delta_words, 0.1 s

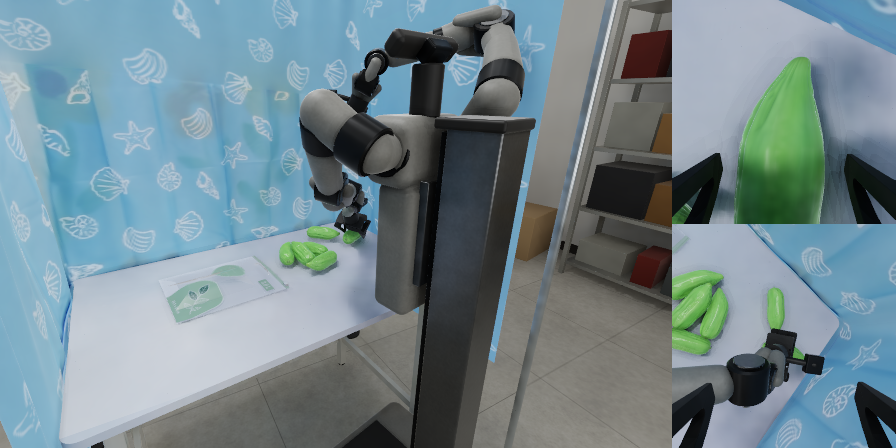R 25 111 1125, -36 83 44, 28 -35 89, 89. L 72 497 1264, 17 84 52, 88 11 -46, 78. Camera 530, 0 34 94, 100 0 0

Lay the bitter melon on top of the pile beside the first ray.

R right 0 L up 1 tipaway 0 open 1
